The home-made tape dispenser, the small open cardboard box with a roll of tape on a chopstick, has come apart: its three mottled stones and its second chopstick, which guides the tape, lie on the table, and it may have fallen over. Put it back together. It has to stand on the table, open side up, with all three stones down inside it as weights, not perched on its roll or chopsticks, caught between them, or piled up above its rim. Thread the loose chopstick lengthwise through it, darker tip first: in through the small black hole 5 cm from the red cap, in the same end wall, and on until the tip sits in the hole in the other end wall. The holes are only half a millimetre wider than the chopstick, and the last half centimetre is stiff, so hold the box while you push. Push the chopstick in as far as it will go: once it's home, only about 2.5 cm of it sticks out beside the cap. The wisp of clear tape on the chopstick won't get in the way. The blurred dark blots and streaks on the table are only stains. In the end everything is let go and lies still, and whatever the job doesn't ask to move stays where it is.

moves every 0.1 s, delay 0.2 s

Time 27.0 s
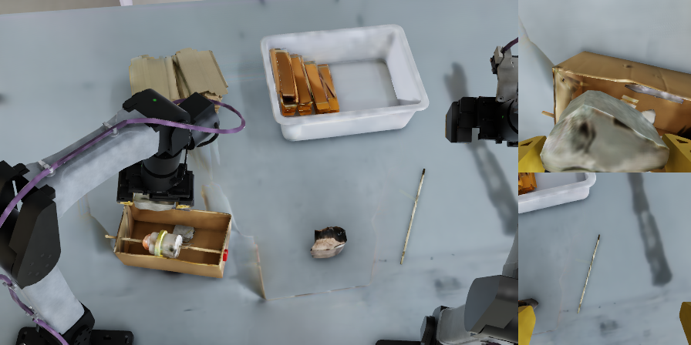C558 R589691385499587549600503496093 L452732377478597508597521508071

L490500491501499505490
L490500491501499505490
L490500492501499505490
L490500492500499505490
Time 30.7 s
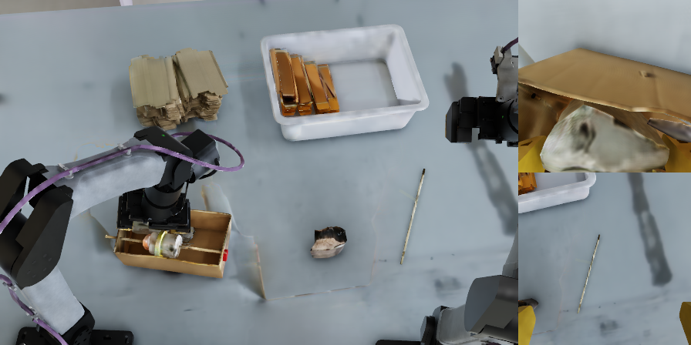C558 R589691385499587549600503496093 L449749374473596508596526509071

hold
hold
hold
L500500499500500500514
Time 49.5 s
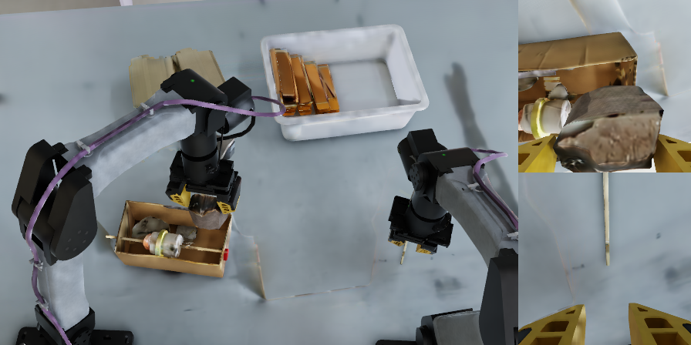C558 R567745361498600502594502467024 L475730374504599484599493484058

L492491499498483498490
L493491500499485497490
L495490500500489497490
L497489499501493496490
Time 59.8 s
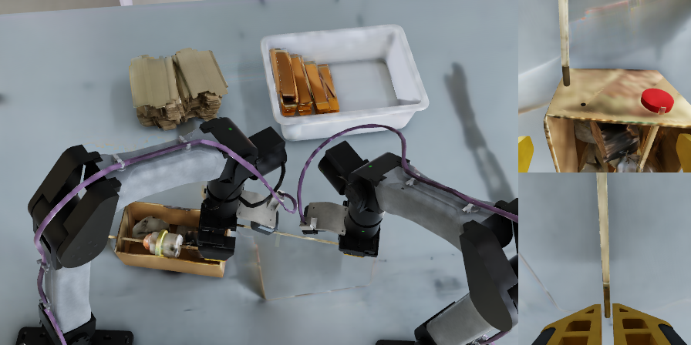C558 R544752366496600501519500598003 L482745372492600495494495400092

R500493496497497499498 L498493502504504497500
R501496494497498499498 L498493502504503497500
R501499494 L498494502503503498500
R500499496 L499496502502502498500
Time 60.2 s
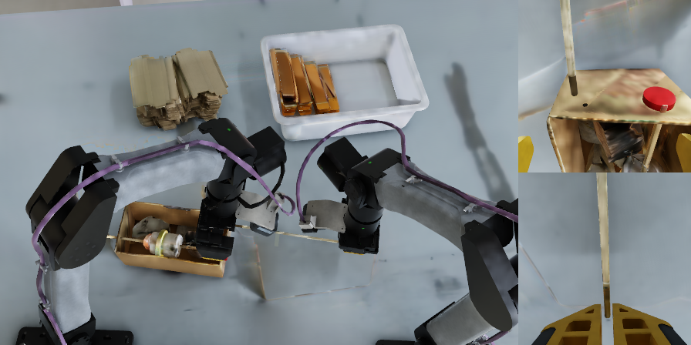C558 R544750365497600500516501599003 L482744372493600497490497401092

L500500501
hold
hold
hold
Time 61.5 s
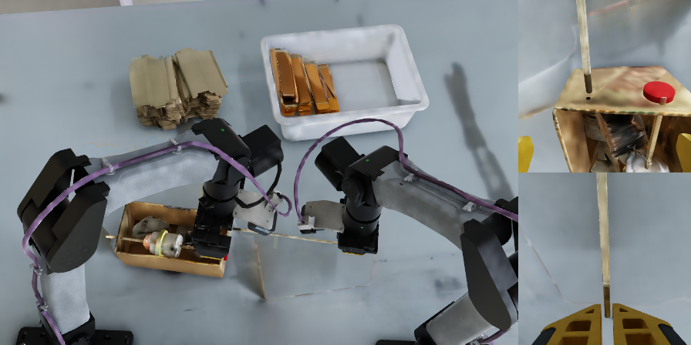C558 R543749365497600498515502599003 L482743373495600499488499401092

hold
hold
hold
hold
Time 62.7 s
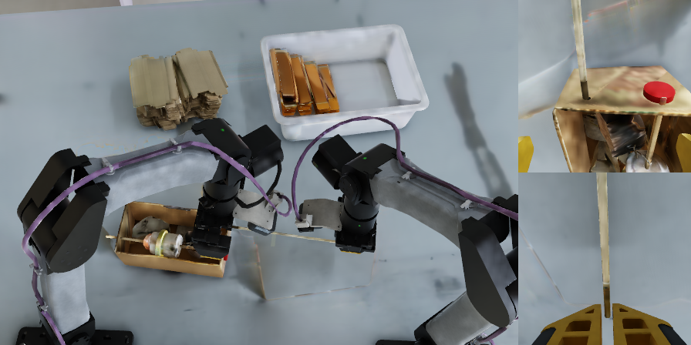C558 R542749366497600498516502599003 L482743373495600499488499401092

R497500501
R497500501
R497500501
R497500502
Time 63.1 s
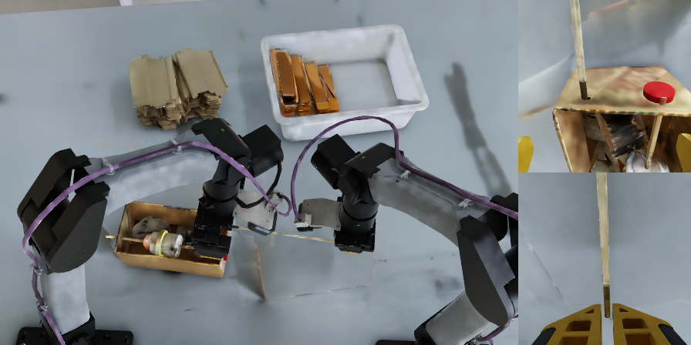C558 R542749365498600497516503599003 L482743373495600499488499401092

R497501502
R497501502
R497501502
R497500502
R498500503
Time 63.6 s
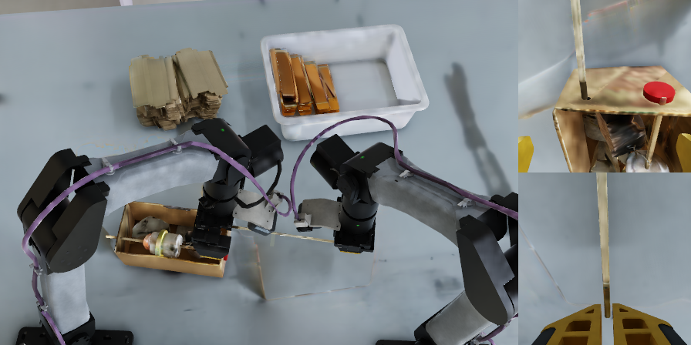C558 R542749365498600497516503599003 L482743373495600499488499401092

R498500503
R498500503
R499500502
R499500502
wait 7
R499500501
R499500500
R499499499
R499499498
R498499497
R498499497
R498499497
R500499496
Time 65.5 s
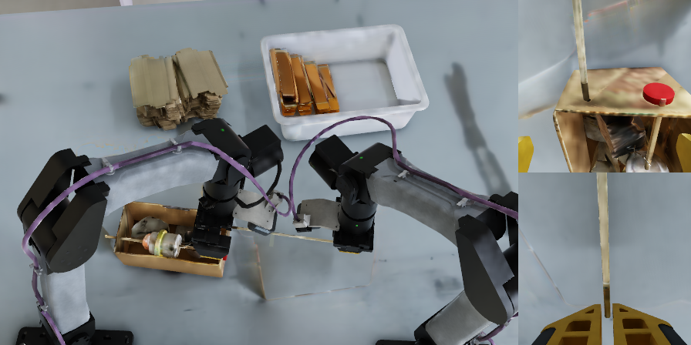C558 R542749366498600498515502599003 L482743373495600499488499401092

R500499496
R500499496
R501499496
R502499497
R502499497
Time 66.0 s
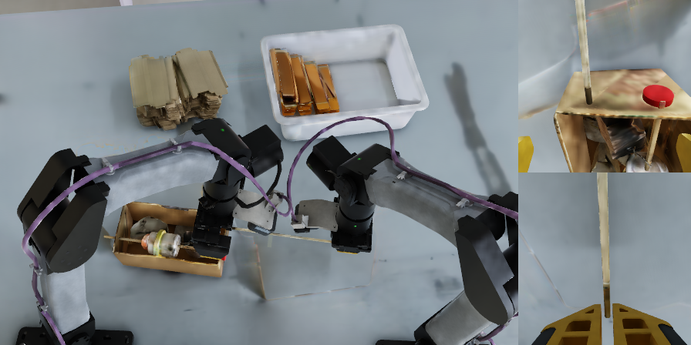C558 R541749365498600498515502599003 L482743373495600499488499401092

R502499497
R502499497
R502499498
R501500498
R501500498
R501500498
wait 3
R499500499
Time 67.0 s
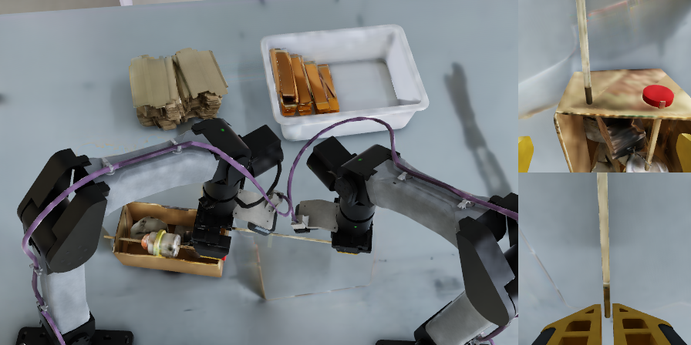C558 R541749365498600498516502599003 L482743373495600499488499401092

hold
R498500500
R497500500
R498500500
R498500501
R498500501
R498500501
R498500501
R498500501
R498500501
R498500501
R498500501
R498500502
R499500502
R499500502
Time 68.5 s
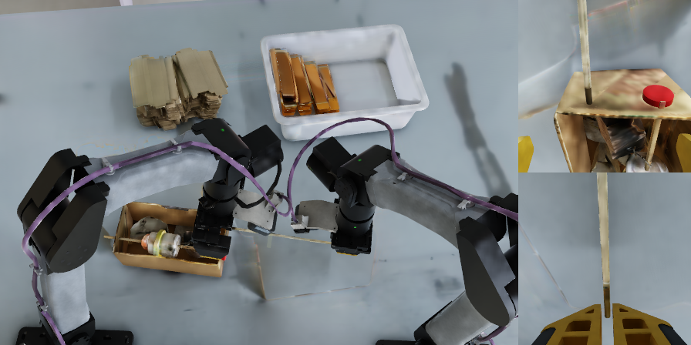C558 R541749365497600498516503599003 L482743373495600499488499401092

R499500502
R498500502
R497500502
R496500502
R496500502
R498500502
hold
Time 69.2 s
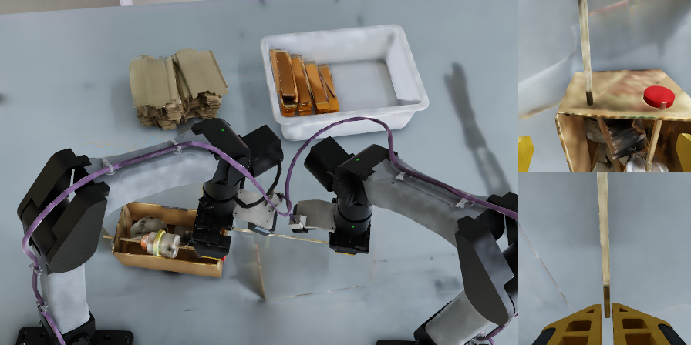C558 R540749365497600498516503599003 L482743373495600499488499401092

hold
hold
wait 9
L489489499500500499485
R499500500 L479478498500500498485
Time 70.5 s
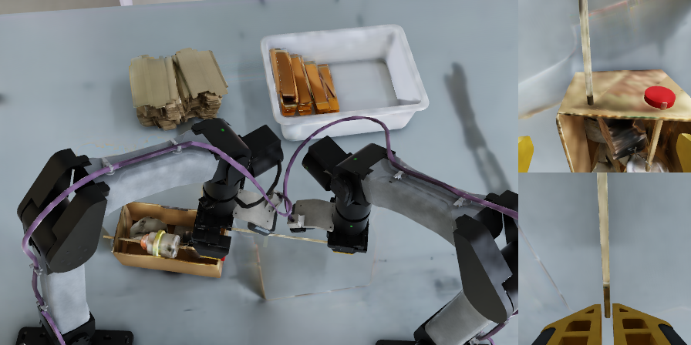C558 R539749365497600498516503599003 L482743373495600499488499401092

R498500500 L470468497499500497491
R498500501 L461471497499501496483
R497501500 L457480494498502496483
R497501500 L454490490496503497492
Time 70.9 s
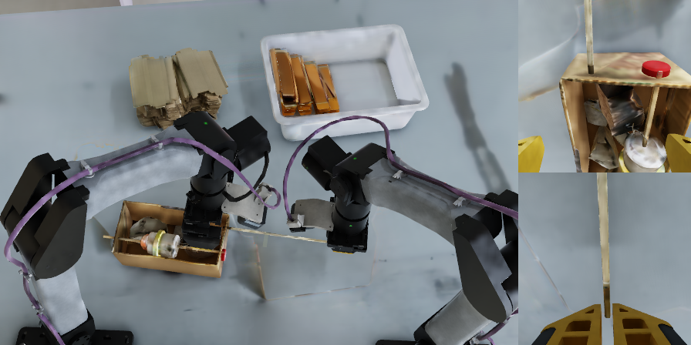C558 R539749365497600498515503599003 L475735374499600502491502400069

R498501499 L468494491496504497500
L470497493497504496484
L468499493497505495484
L460501493498504495491
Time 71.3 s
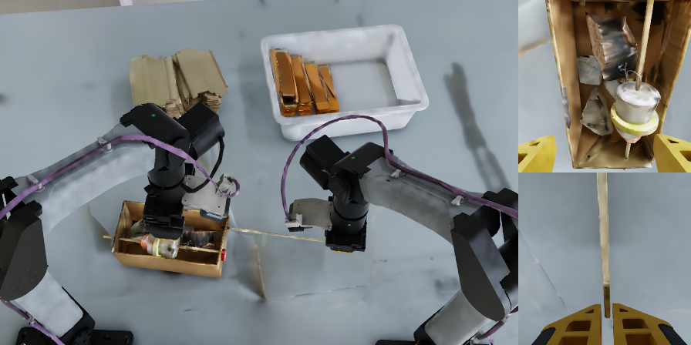C558 R538749366497600498515503599003 L462733372500600500492500400053

L471499495499504495500
L473502495499506494500
L472507495498506494500
L464511495498505494500
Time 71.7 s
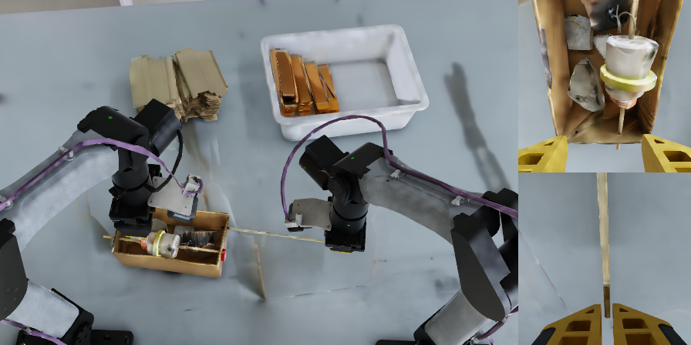C558 R538749365497600498515502599003 L449733371503600499493500400045

L476507498500506494500
L484512500501507494500
L489517502502507493500
L489521503502505493500
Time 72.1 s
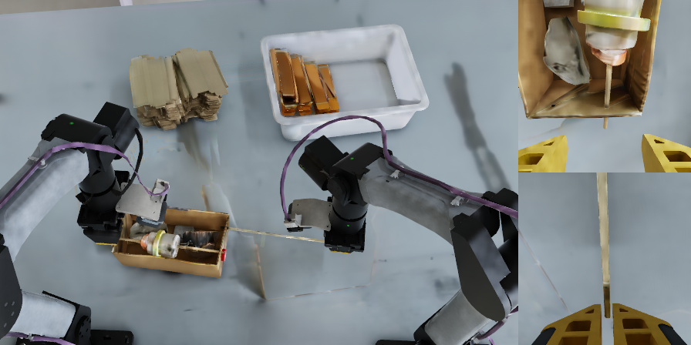C558 R538749365497600498515502599003 L438736369505600496493496400045

L491517506504505494500
L496513509505505494500
L498510509505505495500
L501509509505504495500
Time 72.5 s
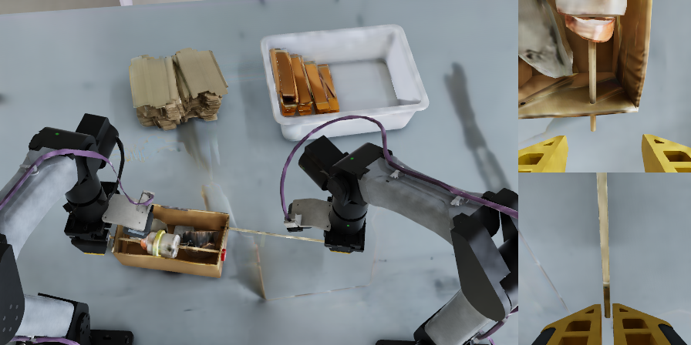C558 R538749365497600498515502599003 L432743367508599493492494401045

L503508508504503496500
L505508508504502496500
L505508508504502496500
L505509507503502496500
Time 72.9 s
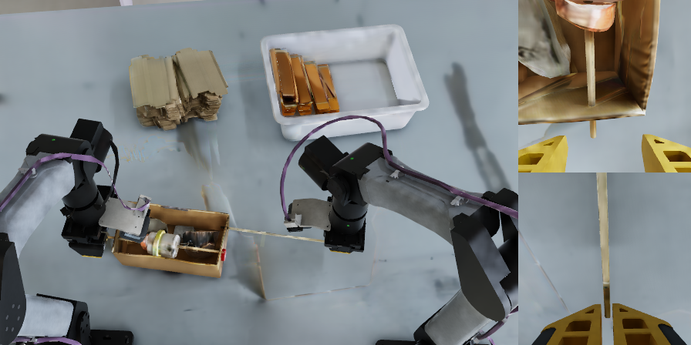C558 R538749365497600498515502599003 L431746368508599494490495401045

L505507507503502496500
L504505507503501497500
L504503507503501497500
L504502506502501497500
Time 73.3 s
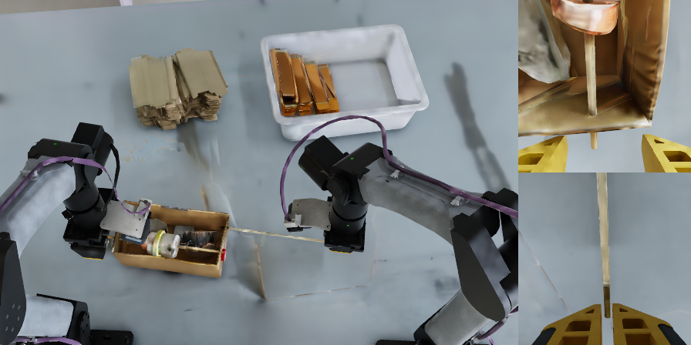C558 R538749365497600498515502599003 L432748368509599495490496401045

L504502506502501497500
L504501506502501497500
L503501505501501497500
L502501503
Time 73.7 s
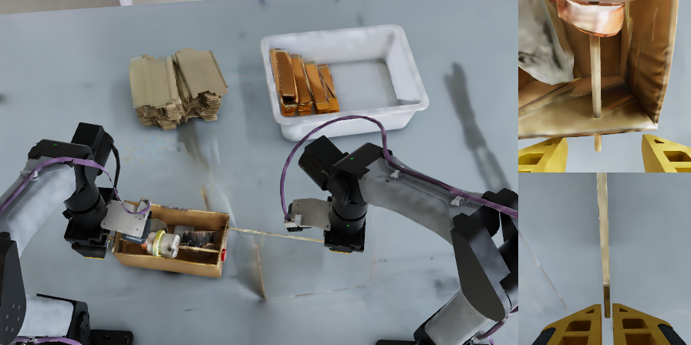C558 R538749365497600498515502599003 L432748369510599496489498401045

L501501501
hold
hold
hold
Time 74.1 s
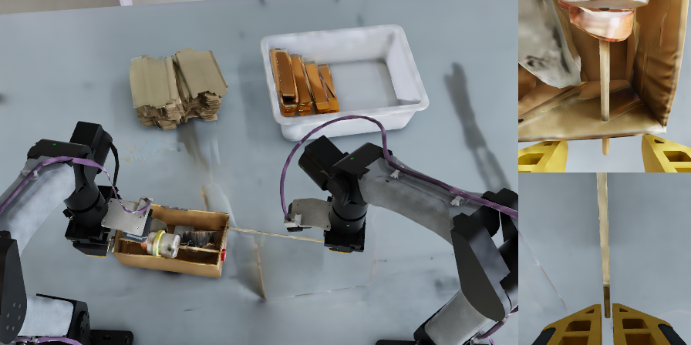C558 R538749366497600498515502599003 L433748369512599497488498401045

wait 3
L503500500
L505500501
L505500501
L504499501
L504498501
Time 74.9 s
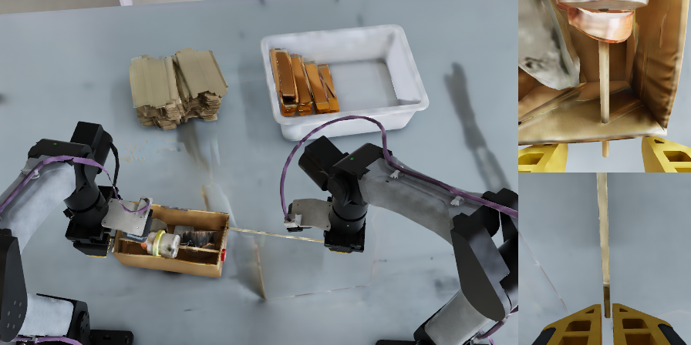C558 R538749365497600498515502599003 L433748369512599496488497401045

L504498501
L504498502
L503498502
L503498501
L503498502
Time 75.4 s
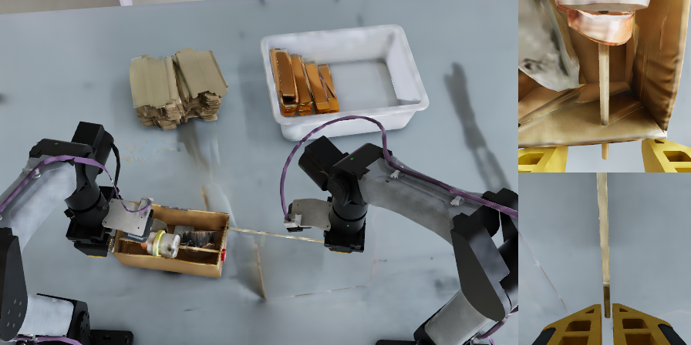C558 R538749365497600498515502599003 L433749369512599496489497401045

L503498502
L503498502
L503498502
L503498502
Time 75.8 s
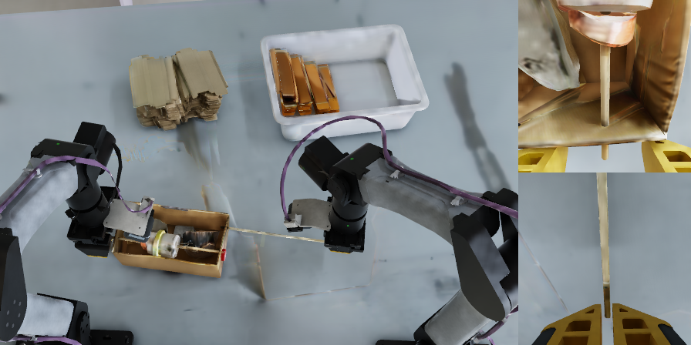C558 R538749365497600498516502599003 L433749369511599496490497401045

L503498501
L502498501
L501499501
L501499501
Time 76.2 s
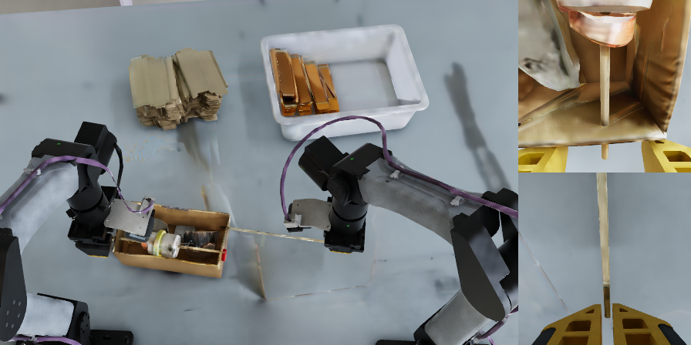C558 R538749365497600498516502599003 L433748369511599496489497401045

L501499501
hold
hold
L500499501501500500460
L500499501501500500460
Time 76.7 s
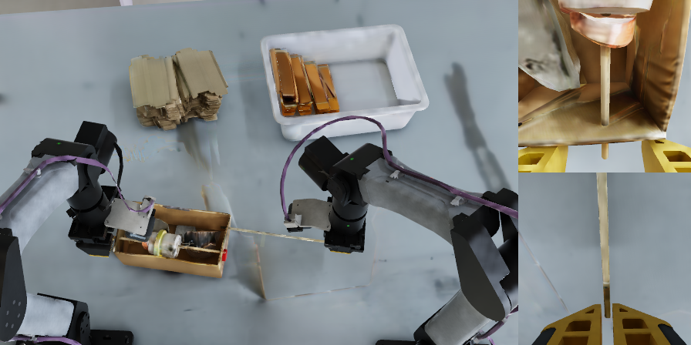C558 R538749365497600498516502599003 L434748369512599496489497401045

L498500498500500501476
L497501499
L497501499
L497501499
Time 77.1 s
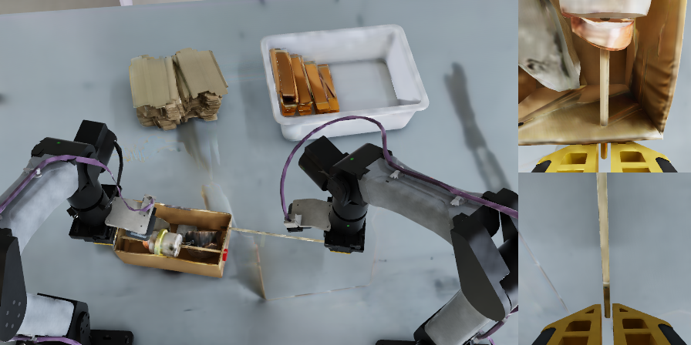C558 R538749365497600498516502599003 L434748370513599497488498401003

L497501499
L497501498
L497501499
L497501499
L497501499
L498501499
L498501499
L498501499
L498501499
L498501499
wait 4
R493499501500500500508
R486499502
R478499503
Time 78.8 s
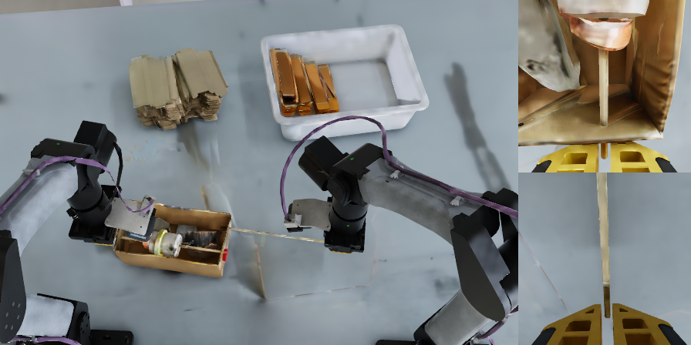C558 R538749365497600498516502599003 L434748370513599497488499401003

R472496506
R464493509502500502500
R456492510502500504500
R449493511502500505500
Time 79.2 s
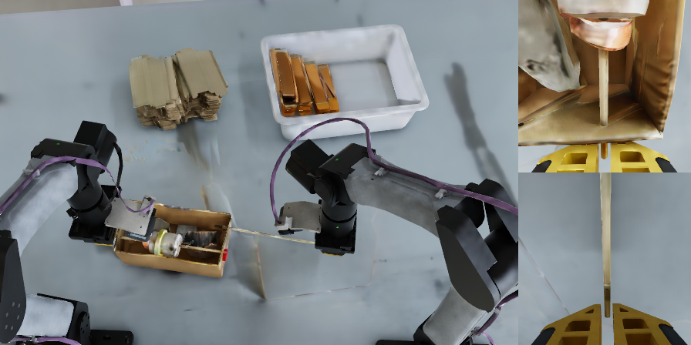C558 R533750365501600496515504599003 L434748370513599497488499401003

R442493512503500508500
R431492514504500512500
R420491516505500517500 L502501500
R423491516506499522500 L503501499
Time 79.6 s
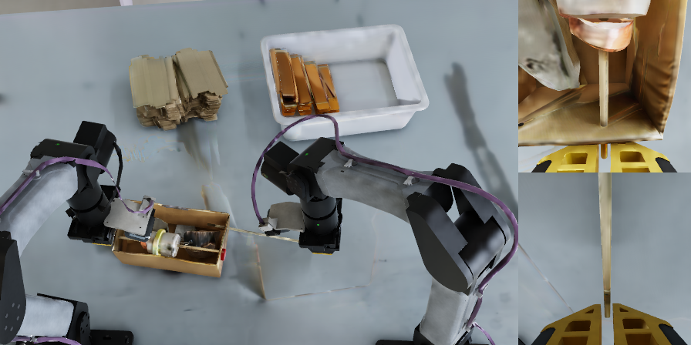C558 R531751365517598492517505598003 L433748370510599498489499401003

R426491517507499527500 L505501499498501497497
R428491517508499530500 L506501499498501496497
R428491517508498530500 L506501499498501496497
R429491517508498530500 L506501499498501496497
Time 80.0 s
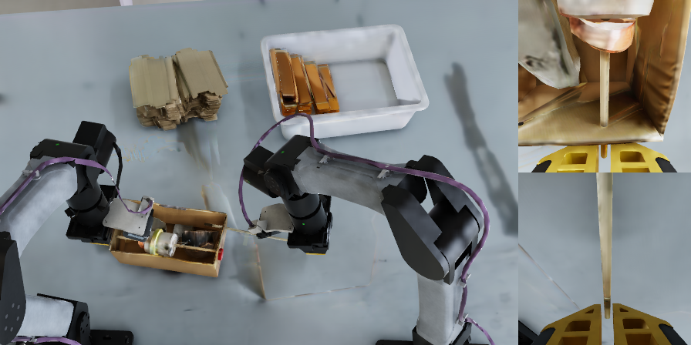C558 R529750365524597490518506598003 L432748370509600498489499401003

R429491517508498530500 L506501499498501496497
R430491518508498530500 L506501499498501496497
R417491519508498530500 L506501499498501496497
R417491519507498530500 L506501499498501496497
R419492519507498530500 L506501499498501497497
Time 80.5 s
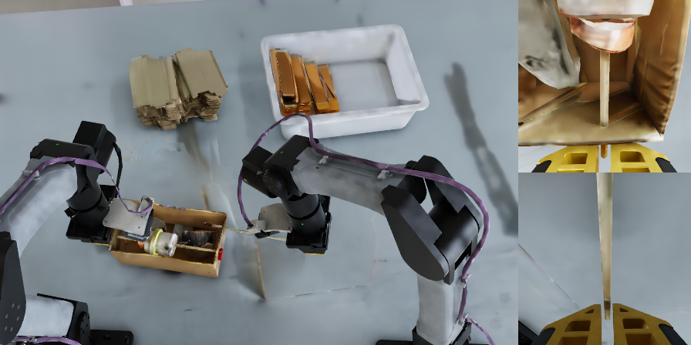C558 R528750365524597490518505598003 L432748370509600498489499401003

R421493518508498533500 L507501499498501496497
R422493517508498533500 L507501499498501496497
R423493517508498533500 L507501499498501496497
R424493517508498533500 L507501499498501496497
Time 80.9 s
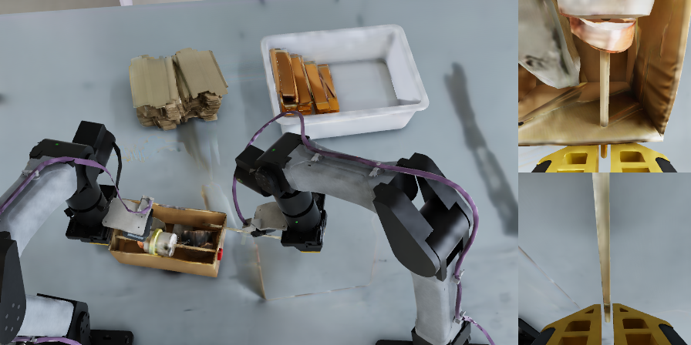C558 R527750366526596490518505598003 L432748370509600498489499401003

R425493517507498532500 L507501498498501496497
R426493516507498532500 L507501498498501496497
R427493516507498532500 L507501498498501496497
R417494517507498530500 L507501499498501496497
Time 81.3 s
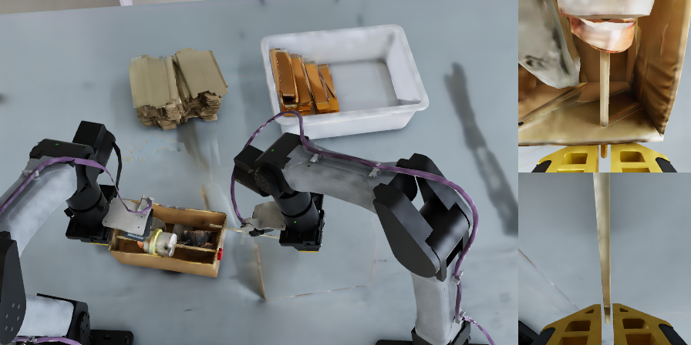C558 R525750366524597491518504598003 L432748370509600498489499401003

R418494516506498530500 L507501499498501496497
R420494516506498530500 L507501499498501496497
R420494515506499529500 L507501498498501496497
R427494514505499526500 L507501499498501496497
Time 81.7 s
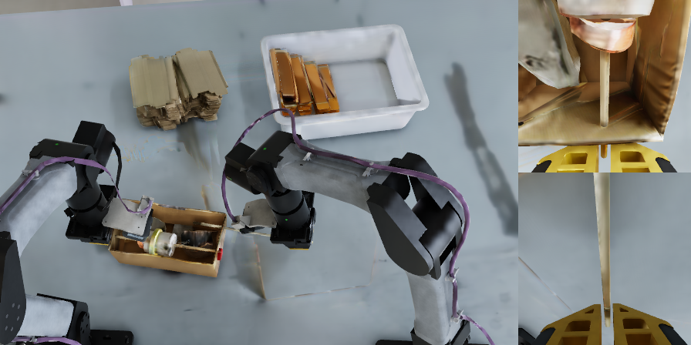C558 R520750367521598492517504598003 L432748370508600498489499401003

R429495513505499523500 L507501499498501496497
R438495511504499521500 L507501499499501496497
R439495511504499519500 L507501498498501496497
R441495511503499518500 L507501498498501496497
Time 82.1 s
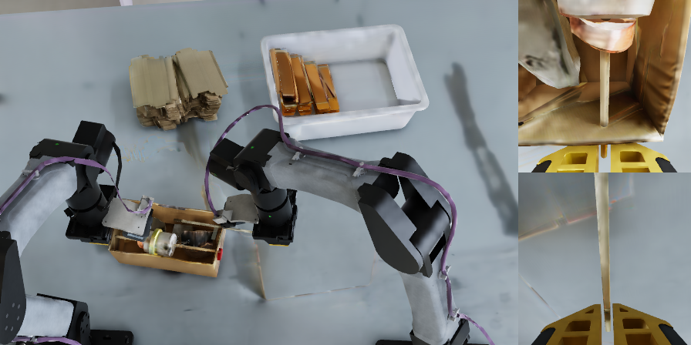C558 R511750369514599494516503599003 L432748370508600498489499401003

R443495510503500517500 L507501499499501496497
R450495509503500516500 L507501499498501496497
R453495508503500516500 L507501499499501496497
R455495508503500516500 L507501499499501496497
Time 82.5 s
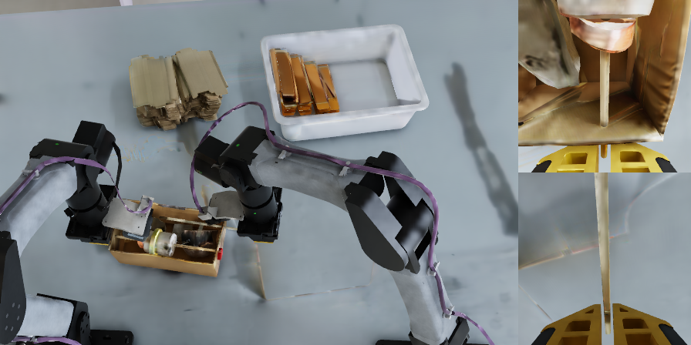C558 R504750371512599495516503599003 L432748370509600498490499401003

R456496508503500515500 L507501499499501496497
R457496507503500514500 L507501499499501496497
R457496508503500514500 L507501499499501496497
R458496507503500514500 L507501499499501497497
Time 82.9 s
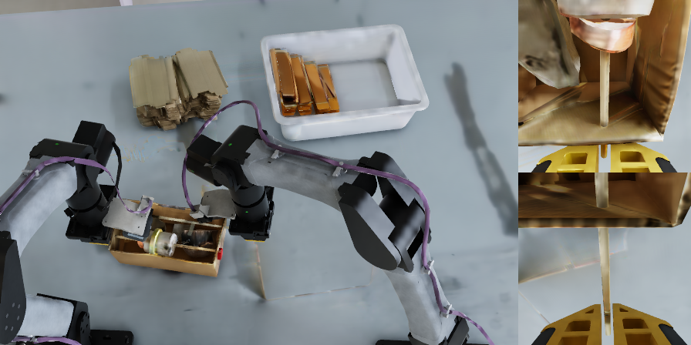C558 R501750371510599495516503599003 L432748370509600498490499401003

R462496506503500513500 L507501499499501497497
R465496506503500513500 L507501499499501496497
R467496506502500513500 L507501499499501496497
R468496506502500513500 L507501499499501497497
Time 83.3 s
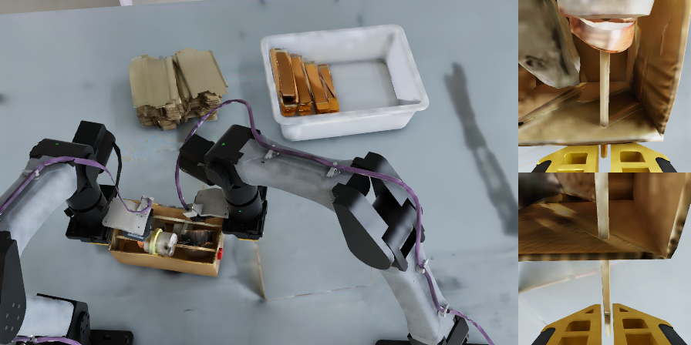C558 R498750371509599496516503599003 L432748370509600498490499401003

R469496506502500513500 L507501499499501497497
R469496506502500513500 L507501499499501496497
R472496506503500512500 L507501499499501496497
R477496505503500510500 L507501499499501497497
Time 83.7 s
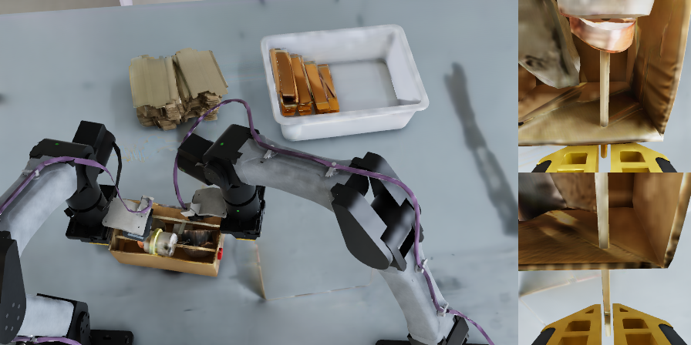C558 R496750372506600495516504599003 L432748370509600498490499401003

R484497504502500507500 L507501499499501497497
R490497503501500504500 L507501499499501496497
R496498502 L507501499499501496497
R500498502 L507501499499501497497
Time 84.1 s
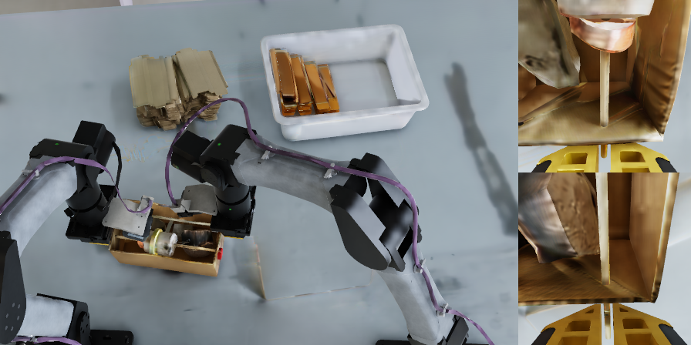C558 R491749373499600497516503599003 L432748370509600498490499401003

R502498501 L507501499499501497497
R503499501 L506501499499501497497
R503499501 L506501499499501497497
R503498501 L506501499499501497497
